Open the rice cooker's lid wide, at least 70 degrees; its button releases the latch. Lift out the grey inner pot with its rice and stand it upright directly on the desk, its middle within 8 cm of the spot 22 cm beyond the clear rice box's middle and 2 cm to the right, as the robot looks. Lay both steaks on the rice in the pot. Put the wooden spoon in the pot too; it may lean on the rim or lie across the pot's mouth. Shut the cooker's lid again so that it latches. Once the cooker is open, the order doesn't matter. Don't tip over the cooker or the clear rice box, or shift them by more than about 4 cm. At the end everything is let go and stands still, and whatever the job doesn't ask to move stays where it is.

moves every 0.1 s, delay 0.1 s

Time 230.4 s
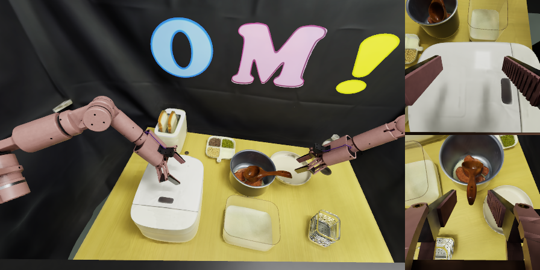C546 R592657360452585522543500590047e664570288 L482648344557582492487499401081e380589317 E500545

done
